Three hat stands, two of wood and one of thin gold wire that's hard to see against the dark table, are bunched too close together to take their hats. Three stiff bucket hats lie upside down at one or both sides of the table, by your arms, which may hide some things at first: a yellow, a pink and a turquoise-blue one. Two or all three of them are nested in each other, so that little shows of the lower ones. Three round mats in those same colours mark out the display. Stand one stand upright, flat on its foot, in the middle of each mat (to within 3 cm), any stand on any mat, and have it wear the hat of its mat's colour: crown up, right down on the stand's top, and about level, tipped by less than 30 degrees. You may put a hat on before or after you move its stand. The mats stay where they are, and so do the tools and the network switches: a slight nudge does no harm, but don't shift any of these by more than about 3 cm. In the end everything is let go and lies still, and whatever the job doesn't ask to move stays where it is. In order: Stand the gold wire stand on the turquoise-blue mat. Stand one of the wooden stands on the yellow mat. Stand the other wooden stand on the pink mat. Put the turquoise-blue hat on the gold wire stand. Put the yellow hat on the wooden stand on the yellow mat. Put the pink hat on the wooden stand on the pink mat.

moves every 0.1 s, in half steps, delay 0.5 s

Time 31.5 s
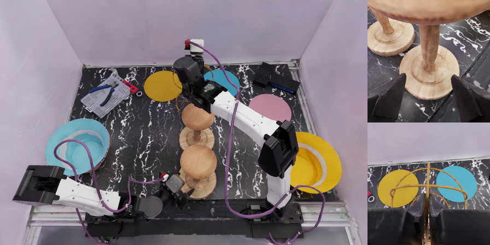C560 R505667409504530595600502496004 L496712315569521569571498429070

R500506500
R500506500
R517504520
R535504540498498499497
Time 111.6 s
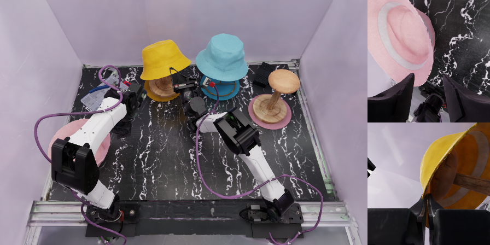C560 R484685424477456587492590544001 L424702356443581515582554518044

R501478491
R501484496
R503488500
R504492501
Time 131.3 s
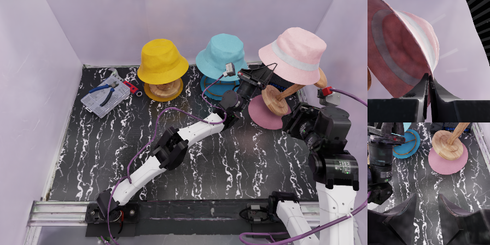C560 R581662350502547588595525484034 L573656400552445566454417467000

L496510519496494505500
L492508524496492505500
L494508522496492505500
L492508521498492503500
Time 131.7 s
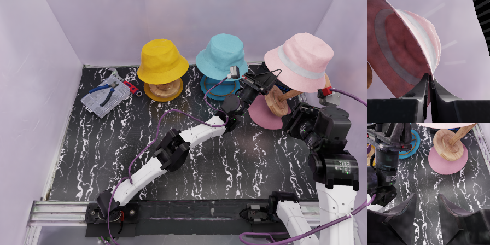C560 R581662350502547588595525484034 L577658395557444560453418468001

L493506520498492503500
L491504519498494503500
L494504515499494502500
L495502511
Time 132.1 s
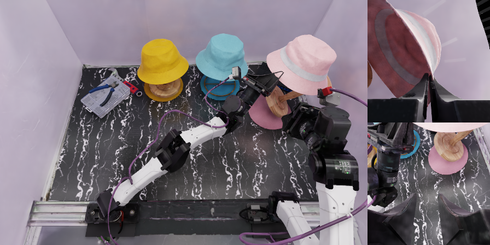C560 R581662350502547588595525484034 L578658394558444559453417468001

L498502506
hold
L505504494
L507504490
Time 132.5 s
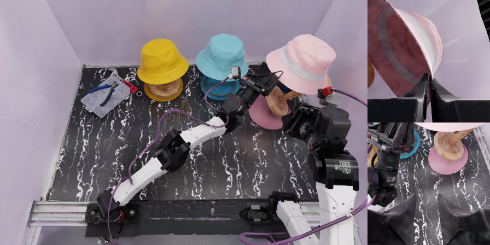C560 R581662350502547588595525484034 L578659395558445560455417468001

L508502489
L508502489
L508502489
L508502489
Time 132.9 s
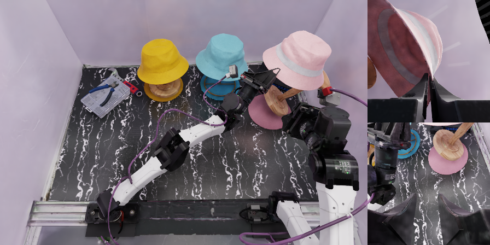C560 R581662350502547588595525484034 L576658398556446563456416467001

L507502490
L506502492
L505502494
L504500495
L504500495
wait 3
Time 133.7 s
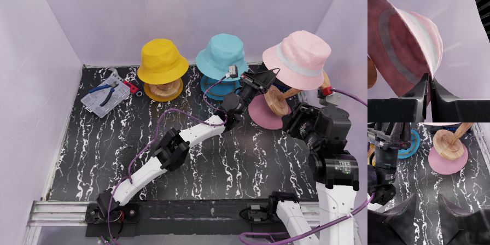C560 R581662350502547588595525484034 L576659398556446563457416467001

hold
hold
hold
hold
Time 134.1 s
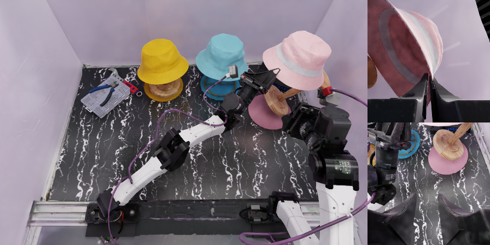C560 R581662350502547588595525484034 L576659398556446563456416466001

L498486499
L496474499
L492460497
L491446496
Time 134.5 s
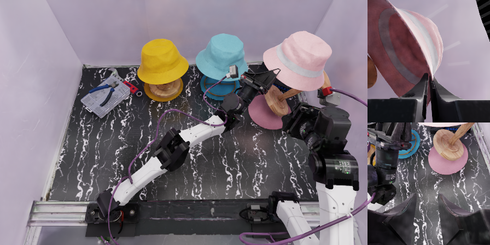C560 R581662350502547588595525484034 L576659398556446562456416467001

L489432492
L484418491
L478406486
L471398482
L465390477505498494499
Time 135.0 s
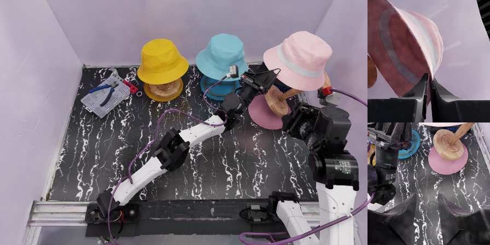C560 R581662350502547588595525484034 L577659398557446562456416468001

L460384476506498492499
L447372481508496489499
L436362486509494487499
L439372488511494485499
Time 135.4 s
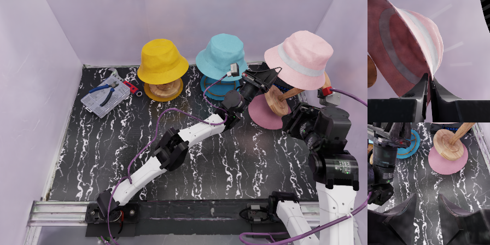C560 R581662350502547588595525484034 L577657398559450563459414470001

L425362497513492482499
L428372500515490479499
L411362514515486479500
L412366512514486478500
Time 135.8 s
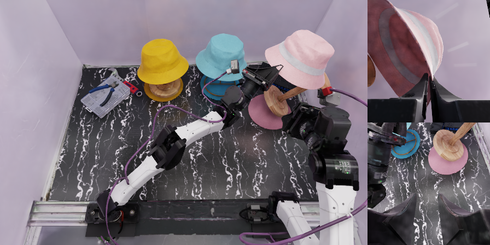C560 R581662350502546588595525484034 L577654397562455565463411473001

L418368507515488476500
L426372496516490477500
L416368506518488476500
L422370498518488476500
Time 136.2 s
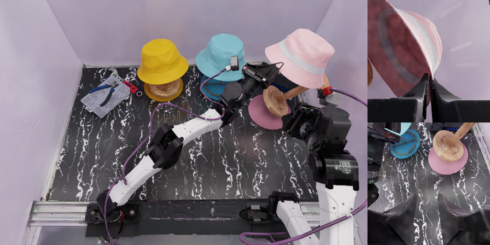C560 R581662350502546588595525484034 L576651397563457565465410474001

L426370493518490476500
L431370487518492476500
L439372478518492476500
L423362491518490476500
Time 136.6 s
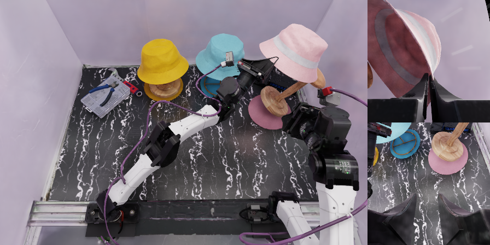C560 R581662350502546588595525484034 L572649402561458567467409474001

L425364490518490476500
L429370488518492476500
L435376485518492476500
L426374493519490474500
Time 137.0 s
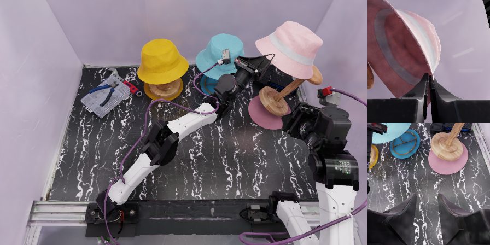C560 R581662350502546589595525484034 L569648405560458569468409473001

L428374490518492476500
L429374488519492474500
L432374485519492474500
L423372493519490474500
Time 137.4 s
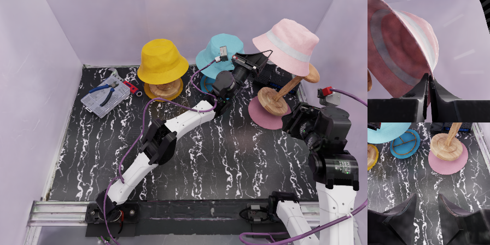C560 R581662350502546589595525484034 L567646407558459570469409472001

L428372487519492474500
L432372485519492474500
L435372480519494474500
L441372472520494473500
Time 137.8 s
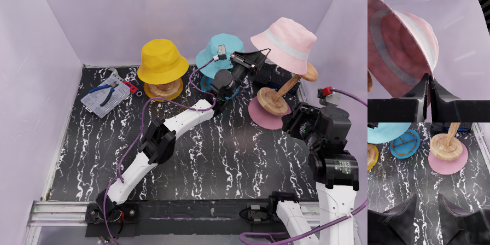C560 R581662350502546589595525484034 L565646409558459571470409472000

L444370469520496473500
L443366466521496471500
L443364463522496469500
L446370466522498469500
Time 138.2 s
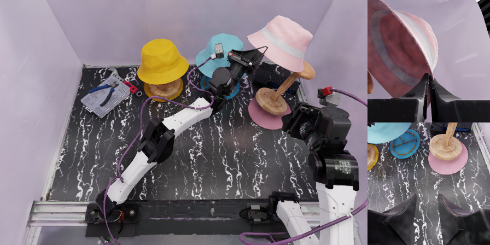C560 R581662350502546589595525484034 L563646411557460572471409472000

L443388480522496474500
L454424491515496479500
L461462509509496487500
L469484519506494492500
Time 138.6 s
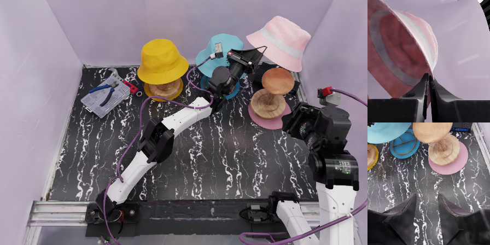C560 R581662350502546589595525484034 L562644411556460573471408472001

L473490520505496494500
L475488517505496494500
L479488512505498494500
L483486510505498494500
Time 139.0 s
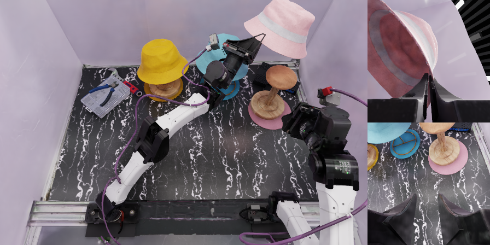C560 R581662350502546589595525484034 L556630409551451571464413465001

L483484510505498494500
L481484509505498494500
L484484508505498494500
L489488505505500494500
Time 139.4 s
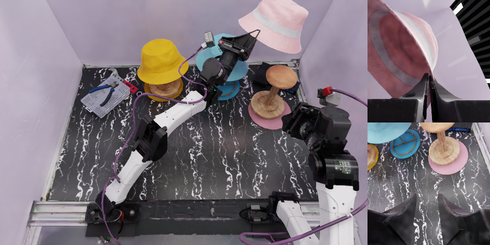C560 R581662350502546589595525484034 L553630412549451572465413464001

L492488501505500494500
L496490499504502495500
L497492498504502495500
L497492498504502495500
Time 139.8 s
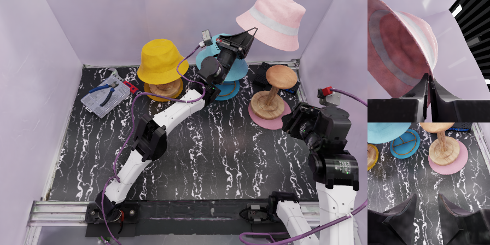C560 R581662350502546589595525484034 L551629414547450573465414463001

L498492499504502495500
L498494499
hold
L505518506
L510526507
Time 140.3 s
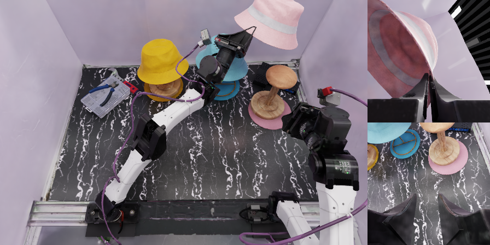C560 R581662350502546589595525484034 L550629415547450573465414463000

L510526507
L511526505
L511526505
L512526507
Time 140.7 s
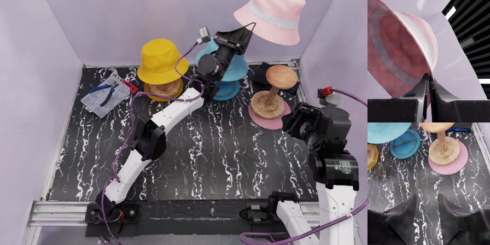C560 R581662350502546589595525484034 L549624414545446571463416460000

L511528508
L511526508
L508518506
L505510504
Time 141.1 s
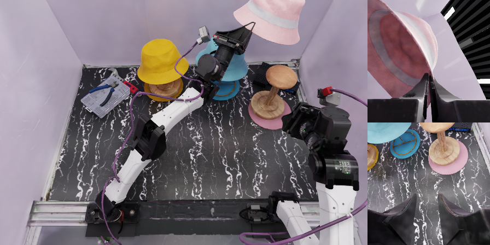C560 R581662350502546589595525484034 L548624413545446571462417460000

L502504501
hold
hold
hold
